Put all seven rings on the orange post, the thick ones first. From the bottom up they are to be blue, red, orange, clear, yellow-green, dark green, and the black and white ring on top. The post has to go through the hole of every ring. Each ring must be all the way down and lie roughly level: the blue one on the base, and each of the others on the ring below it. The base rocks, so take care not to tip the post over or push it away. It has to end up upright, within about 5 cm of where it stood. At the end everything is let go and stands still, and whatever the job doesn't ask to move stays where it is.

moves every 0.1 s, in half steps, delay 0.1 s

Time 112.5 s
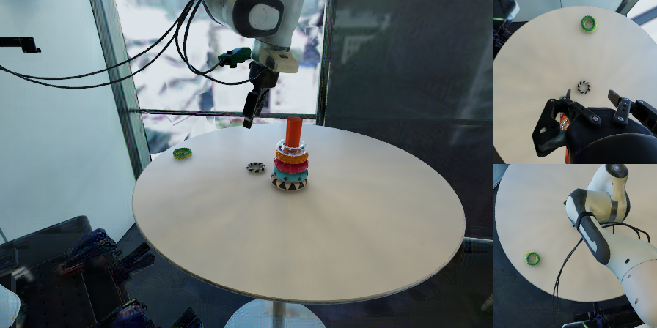C527 R499564429477596516531491595088e432454344

R365554550494462475500
R367554553494464475500
R370554556494466475500
R373554559494466475500
R374556563493466477500
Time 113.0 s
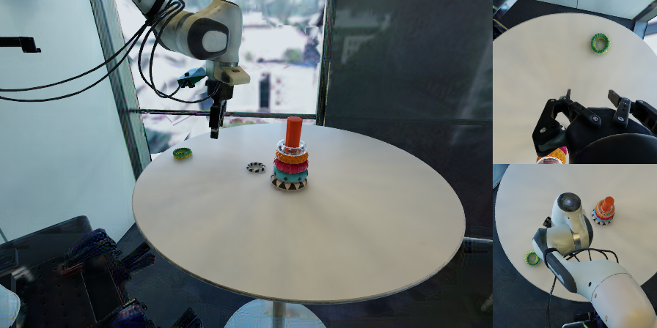C527 R472576441485599508507493599088e423453350

R376562568495466477500
R384566571494468479500
R391568569494468479500
R417572561496474482500
R440576554497478484500
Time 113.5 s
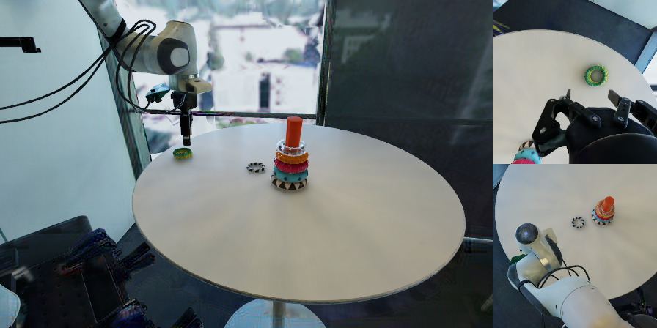C527 R447588453494600501486498599088e416457358

R472578541500486487500
R492576531501492490500
R507560523503496492500
R511542518503498492500
R511520516503498492500
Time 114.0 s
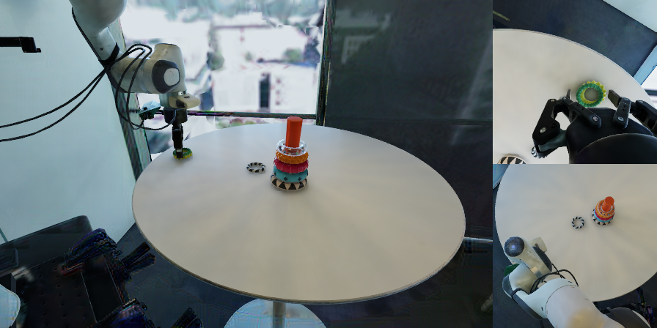C527 R439600457497600499479501598088e414464366

R511506516503498492500
R510498514503498492500
R509498511503498492500
R509500509503498492500
R508500507503498492500
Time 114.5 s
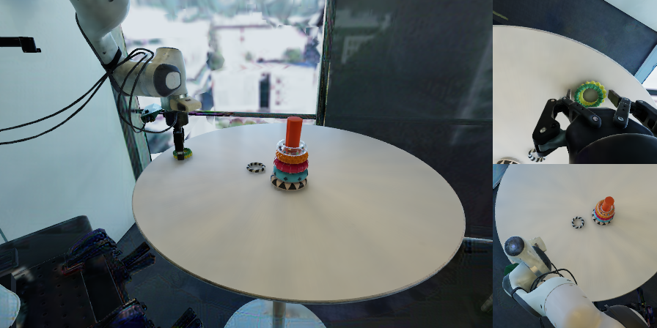C527 R440603458497600499479501598088e415466367

R506500508502498494500
R503502505
R501502504
hold
hold
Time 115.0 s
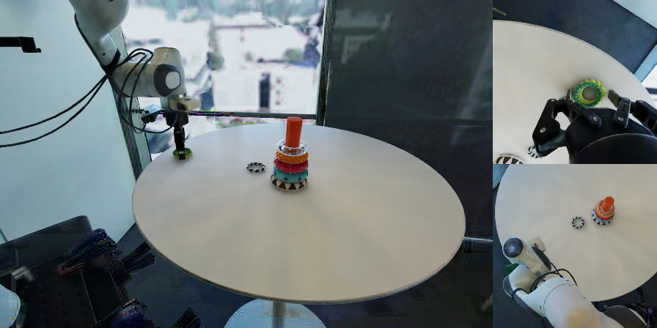C527 R441603459500600500478500598088e414466367

hold
hold
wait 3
R499500497500500500460
R499500497500500500460
R499500497500500500460
